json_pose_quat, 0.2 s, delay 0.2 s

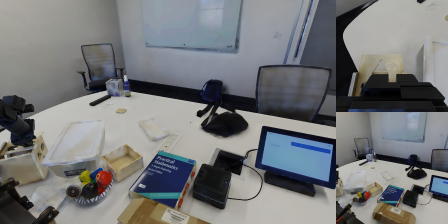R 376 326 114, 37 47 -80, 77 -64 -2, 0. Camera 118 -494 587, 78 42 -46, 47 -88 -2
{"arm": {"position": [0.376, 0.326, 0.114], "rotation": [0.141, -0.860, -0.401, -0.283], "gripper": 0.000}}

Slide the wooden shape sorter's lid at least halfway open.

{"arm": {"position": [0.383, 0.337, 0.116], "rotation": [0.159, -0.854, -0.392, -0.303]}}
